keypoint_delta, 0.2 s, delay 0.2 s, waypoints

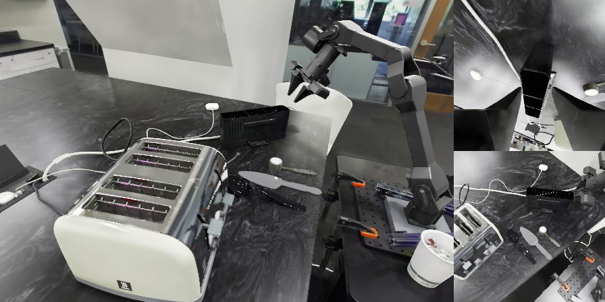R 245 307 823, -50 87 4, 34 24 -91, 41. Camera 468, 2 55 83, 100 -3 0

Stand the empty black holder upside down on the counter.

R495511500486490537512508463
